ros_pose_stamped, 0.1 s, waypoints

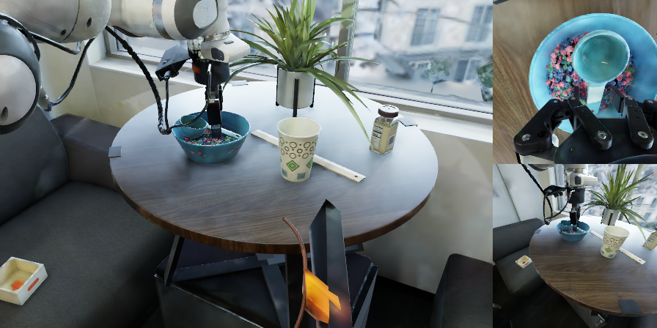R 665 92 61, 3 -4 -100, 75 66 -1, 50. Camera 59 -498 488, 65 54 -53, 64 -77 0
pose: {position: {x: 0.6651, y: 0.0918, z: 0.0615}, orientation: {x: 0.412, y: 0.911, z: -0.015, w: 0.021}}
gripper: {position: 0.0504}

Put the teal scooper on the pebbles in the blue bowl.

pose: {position: {x: 0.6622, y: 0.0923, z: 0.0660}, orientation: {x: 0.411, y: 0.911, z: -0.011, w: 0.021}}
